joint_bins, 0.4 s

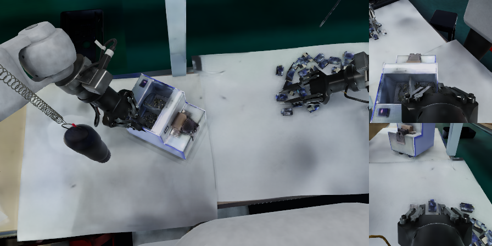R joints -135 -17 69 82 58 22 -61, 419 -298 14, 7 76 -64, 100 -9 0, 29. L joints 117 42 -76 -105 -54 -4 65, 338 89 122, -32 -47 -82, -83 56 0, 5. Camera 121 23 879, 28 -3 -96, -12 -99 0

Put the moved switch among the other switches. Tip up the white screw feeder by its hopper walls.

139 135 129 136 125 116 123 134 129 126 128 130 127 123 130 0
